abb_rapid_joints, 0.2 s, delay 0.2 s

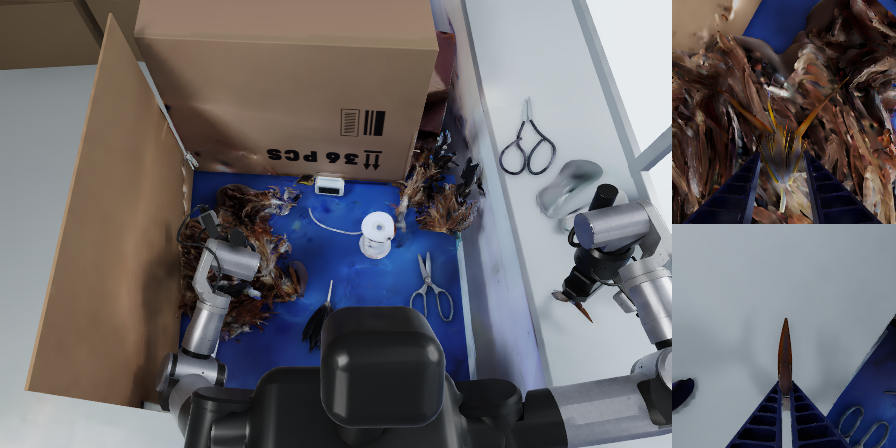R joints -42 -102 30 -93 -95 103 64, 261 -510 264, -26 -19 -95, -58 81 0, 9. L joints -27 29 -7 -100 8 88 45, 484 333 80, 51 27 -82, 47 -88 0, 39. Camera -19 34 1275, 43 -1 -90, -2 -100 0
T_ROB_R: MoveAbsJ [-41.6,-101.6,29.6,-92.8,-95.4,102.6,64.0], vmax, fine, tool0;
T_ROB_R: g_MoveTo 8.5;
T_ROB_L: MoveAbsJ [-26.6,28.6,-6.6,-100.4,7.6,88.3,45.3], vmax, fine, tool0;
T_ROB_L: g_MoveTo 39.4;

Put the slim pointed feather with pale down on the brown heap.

T_ROB_R: MoveAbsJ [-41.6,-101.6,29.6,-92.8,-95.5,102.6,63.9], vmax, fine, tool0;
T_ROB_R: g_MoveTo 0.0;
T_ROB_L: MoveAbsJ [-26.4,28.6,-6.6,-100.4,7.5,88.0,45.3], vmax, fine, tool0;
T_ROB_L: g_MoveTo 59.0;
